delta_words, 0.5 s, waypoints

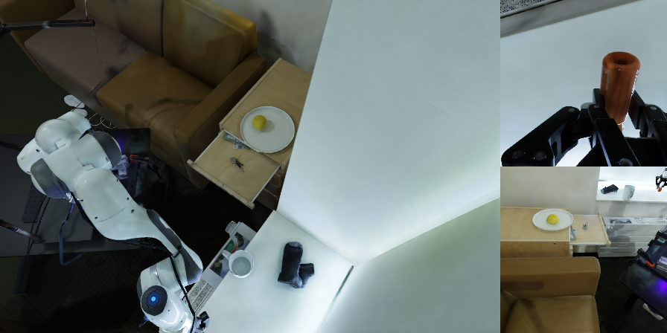R -180 1193 -15, 20 95 -24, 80 -2 60, 29. Camera 1354, -1 89 46, 100 1 0

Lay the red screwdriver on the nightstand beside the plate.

R left 13 up 59 away 95 tipaway 1 ccw 9 tipleft 2 close 29
